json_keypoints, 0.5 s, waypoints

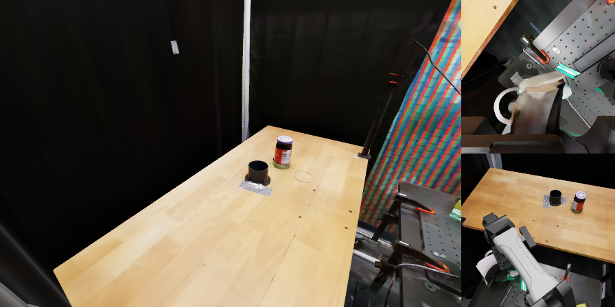R 76 189 197, 5 7 -100, -65 -76 -9, 52. Camera 358 652 474, 56 -66 -49, -77 -64 -1
{"arm": {"points": [69.5, 180.6, 316.6, 99.2, 215.6, 200.1, 52.8, 161.5, 194.0]}}

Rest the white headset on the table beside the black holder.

{"arm": {"points": [63.6, 171.6, 334.9, 79.4, 197.9, 217.9, 59.5, 174.7, 214.0]}}
